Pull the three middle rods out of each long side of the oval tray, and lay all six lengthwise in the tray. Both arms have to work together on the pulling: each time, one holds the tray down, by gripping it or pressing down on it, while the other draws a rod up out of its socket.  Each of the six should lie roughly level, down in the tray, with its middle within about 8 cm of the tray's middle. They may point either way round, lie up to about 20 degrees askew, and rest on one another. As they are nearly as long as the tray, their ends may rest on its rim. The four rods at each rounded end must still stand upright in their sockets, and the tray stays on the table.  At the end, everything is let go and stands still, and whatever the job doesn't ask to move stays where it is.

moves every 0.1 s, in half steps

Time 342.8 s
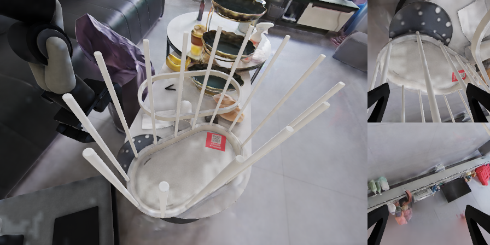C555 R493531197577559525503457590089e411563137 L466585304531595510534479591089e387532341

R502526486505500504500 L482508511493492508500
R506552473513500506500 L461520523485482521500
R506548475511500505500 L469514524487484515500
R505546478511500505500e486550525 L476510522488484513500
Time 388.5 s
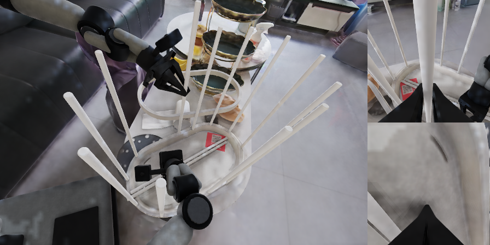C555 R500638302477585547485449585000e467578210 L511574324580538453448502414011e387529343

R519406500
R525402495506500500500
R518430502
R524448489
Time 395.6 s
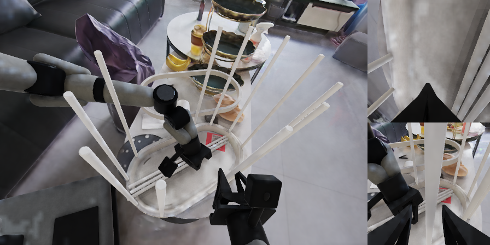C555 R536587279501533594600501499035e458590191 L527629293534589469445546570000e426570321

R502510507 L504540495
R503510505 L502532494
R501508503 L500526492
R502508501 L498524493
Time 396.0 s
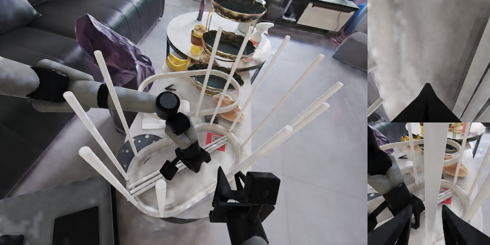C555 R536587280501533594600501499035e458590192 L527636293533589470445544571000e429571318

R502508501 L495520494
R502508501 L494516494
R502508501 L493514496
R500506500 L492514498
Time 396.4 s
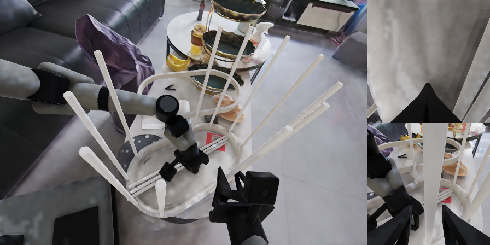C555 R536588280501533594600501499035e458590192 L527639293533589470445544571000e429572318

L490514497
L490514497
L492512498
L492510500
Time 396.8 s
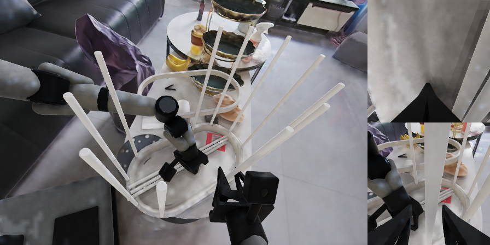C555 R536588280501534594600501499035e458590192 L527639293534589469445545570000e428573317

L492510500
L492510500
L492510500
L492510500
L492508498
L492508498
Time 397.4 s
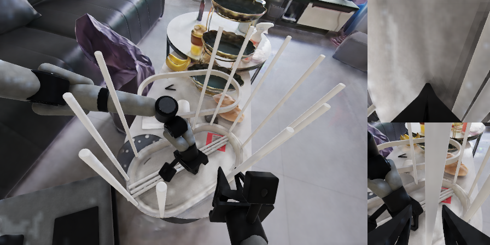C555 R536588280501534594600501499035e458590192 L527639292535589469445546570000e428573317

L494508498
L494508498
L494508500
L494506500
L494508500
L494508500
L494506498
L494506498
L494506498
L496506499
L496506499
L496506499
L496506499
R501502496 L496506501
R502504492 L496506501
R502502486 L496506499
R501500484 L496506501
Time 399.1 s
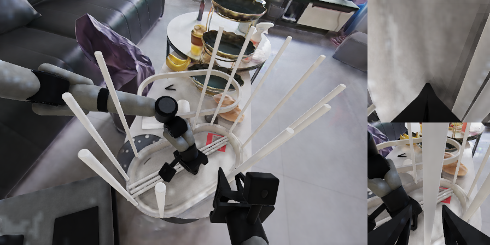C555 R537588280501534594600500499035e458590192 L527640292535588469445546570000e428573317

R501498484 L496506499
R497494489 L496506501
R495492494 L496506501
R497492497 L496506501
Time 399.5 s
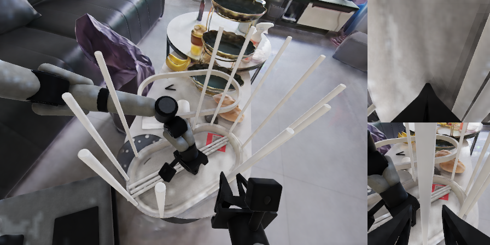C555 R538589277502535594600500497035e457590191 L527640292535588469445546570000e428573317

R494494498 L496506501
R494494498 L496506501
R494494498 L496506501
R499496497 L496506499
L496506499
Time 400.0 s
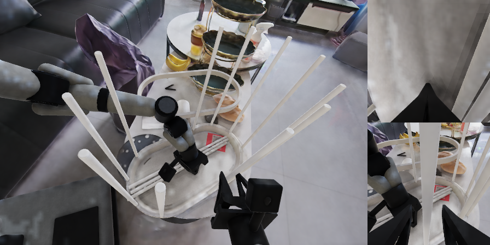C555 R537588277502534594600500498035e457590190 L527640292535588469445546570000e428573317

L496506499
L496506499
L496506499
L496506499
L496506499
L496506499
R498498499499500497473 L496506501
R497498497499500497473 L496506499
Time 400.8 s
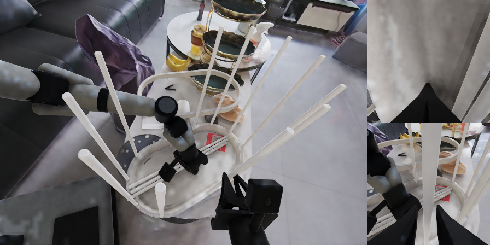C555 R537587277501534594600500499016e457590190 L527640292535588469445546570000e428573317

R498500499500500500486 L496506501
L496506501
R497500501498500499500 L496506501
R495498503499500497500 L496506501
R502496507496500499500 L496506499
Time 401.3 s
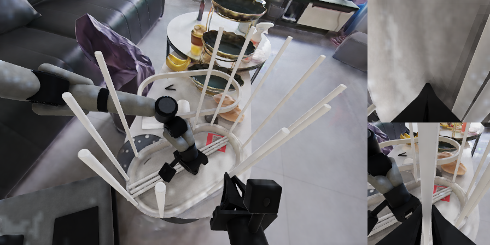C555 R536587277501534594600499499010e457590190 L527639292535588468445547570000e428573317

R509492511495500503500 L496506501
R500490508498500499500 L496506501
R490490499500500492500 L496506501
R497488503499500496500 L496506501
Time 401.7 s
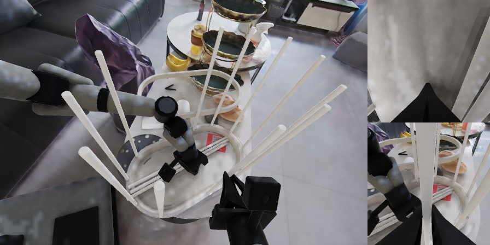C555 R536587277501536593600500499010e457590190 L527639292535588468446547570000e428573317

R509488511497500503500 L497506501
R504482508498500499500 L497506501
R489478501503500490500 L497506501
R496480505502500494500 L497506501
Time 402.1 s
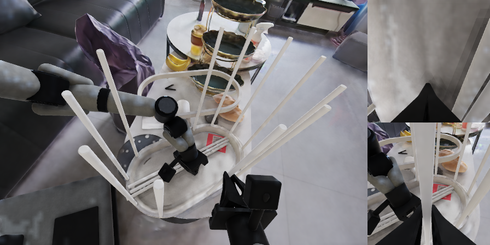C555 R536586277502537593600500498010e458589189 L527639292535588468446547570000e428573317

R510480514497500503500 L497506503
R505474512498500499500 L497506503
R490472505503498490500 L497504503
R494478506500498494500 L497506503
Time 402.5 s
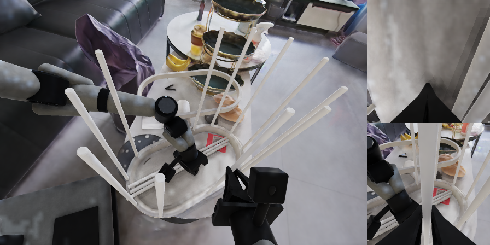C555 R536581278502537593600498499010e460588190 L527639292535588468446547570000e428573317

R505486510496500501500 L497506503
R506482508 L497504503
R499476504 L497504503
R497476501 L497506501
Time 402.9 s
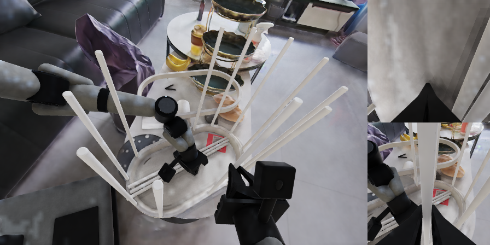C555 R536578279502538592600499498010e462586190 L527640292535588468446547570000e428573317

R497470501 L497504503
R499476504 L497504503
R499488502 L497504501
L497504501
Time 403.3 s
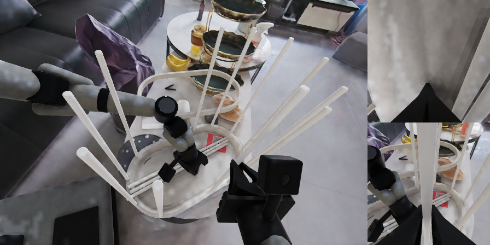C555 R536575279502538592600498499010e463585190 L527640292535588468446547570000e428573317

L497506501
L497504501
L497504503
L497506501
L497504501
L497504501
L497504501
L497504503
L497504503
L497504501
R493492510501494490490 L504476501
R485486521502488482490 L509446499
R481486526500486479490 L507422511
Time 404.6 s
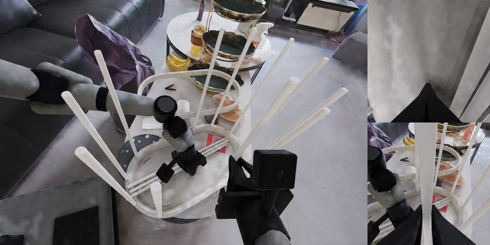C555 R534573281500537593600492504010e463585190 L524638291530590468443544570000e427572319

R483492522500486481491 L511404524
R486492519498488480491 L512396535502500492500
R492498512498494487490 L514426528502500494500
R489502513498492487490 L505442539502500492500
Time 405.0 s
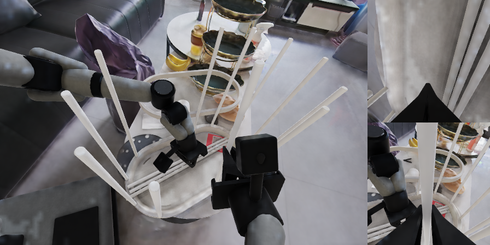C555 R531570285497537593598482510010e463585190 L522628294530590468444544570000e424568324

R488504517498488480491 L492444554500500492500e475484528
R483504522498486479491 L486444565502498494500e471482531
R485512521498484474491 L491452548490488497500
R483518522497480470491 L497454529479478500500
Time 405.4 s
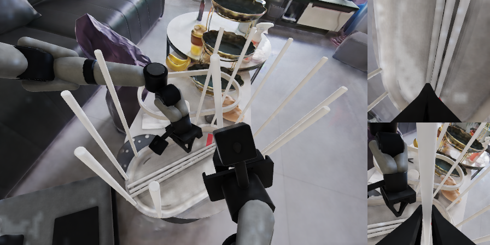C555 R528570289493537593591465521010e463584190 L518621305531588465440547564000e418566329

R481528521495478469491 L500458527475472500500
R482532517496480467491 L500456534475472499500
R486538512496482467491 L500454534475472499514
R488540511496482467491 L501454532475474500506
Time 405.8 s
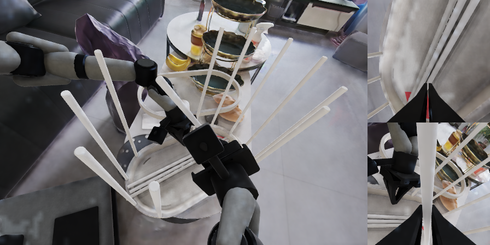C555 R523575293488541591576445535010e464584190 L515618310535582455426554541004e411566332

R491544508495482469490 L501454530475474500510
R492544506496480467491 L502452532477472501505
R492546504496482467491 L502452532475474500515
R492548504496482467491 L504452535475474500512
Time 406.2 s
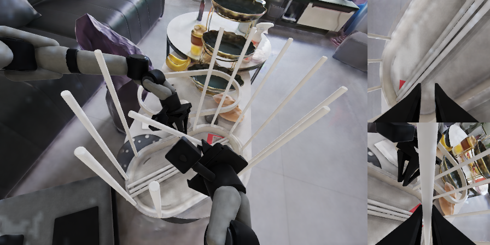C555 R521583294485546587556431546010e465582189 L513614315541575447418555515018e406564335

R493550502496482467491 L506452535475472500517
R496552501498482466491 L506450535475474500512
R493554502498482466491 L508448534475474499509e479498506
R491556501496482467491 L510448535475474499500e479498506
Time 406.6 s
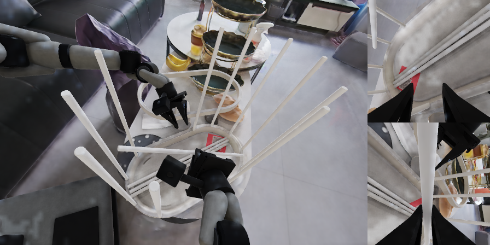C555 R520594293486552584531422554010e466581190 L512609323549566442415552488034e401564336

R487556507494482467491 L509450530475474500500
R489556509494482467491 L511450533474474502500
R486562510496482467491 L511450531475474500500
R486566512495482469491 L516442534475474499500
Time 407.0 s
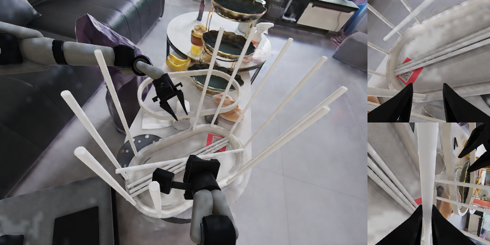C555 R518605294490560580504420560010e466581193 L511605329556557440417541462035e397563338

R486572512492482472491 L518444531477476499500
R488574513492484472491e489516536 L519446527477476499500
R488552511493488481491e489514528 L516454517484484497500
R493552508493490487491 L517454514486486498500
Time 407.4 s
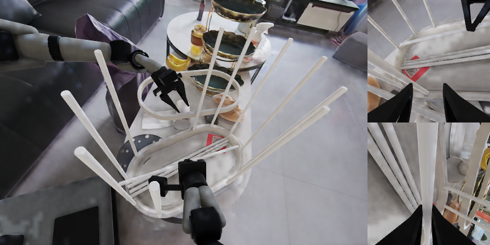C555 R516618296493566575485425565010e465583199 L512601333562550440422531445035e395562338

R499566504491488482491 L522450517482482498500
R499560504492490485491 L522448515487484496500
R494550505493490487491 L522446515487482496500
R499546504493490487491 L524446512482482498500
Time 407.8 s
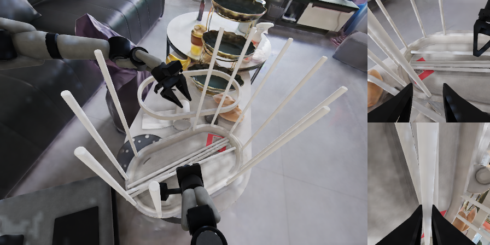C555 R517629296496570571475431568010e465583202 L514598335568545442428522434035e394561339

R502544501493492489491 L522450511484484497500
R499524502497494495514 L524446510484482497500
R499508502499498497514 L527442508484482497500
R496508499498498499511 L525446506486484498500
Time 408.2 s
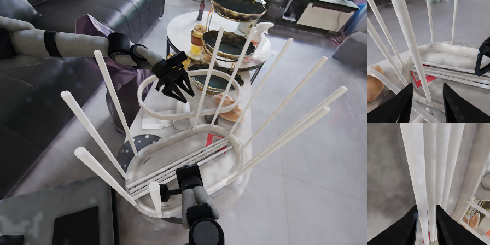C555 R518633296497572569469433568022e466581204 L516594338574539445438508422035e394561339

R496506499 L520454504493490496500e504502499
R494506498 L519454500495494494500e504504499
R494506498 L520456498493492496500
R496504501 L518456495491492495500
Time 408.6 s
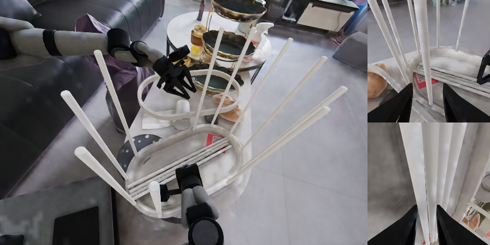C555 R517634296497572569469434568022e466581204 L517591339577537448443503418035e394561339

L518454495494492494500
L518458497493492496500
L520456498493492496500
L517458499495494494500
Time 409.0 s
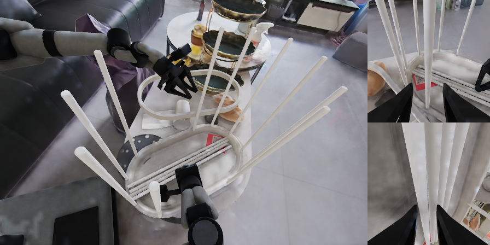C555 R517634296496573569469434568022e466581204 L518590339579536450447497415035e394561339

L516458497500498494500
L513462498502500492500
L513464498502500492500
L514462496502500492500
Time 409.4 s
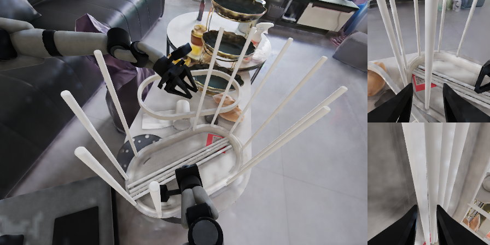C555 R517634296496573569468434568022e466581204 L519589339579535450448496415035e394561339

L513462498502500492500
L511468499502500494500
L506482500
L503494497
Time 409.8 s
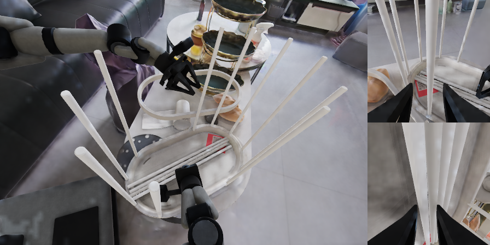C555 R517634296496573569468434568022e466581204 L520585339580534450448498415035e394561339

hold
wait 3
R507486490 L506500495
R515474479 L509502492
R512448483493502510500 L513502492
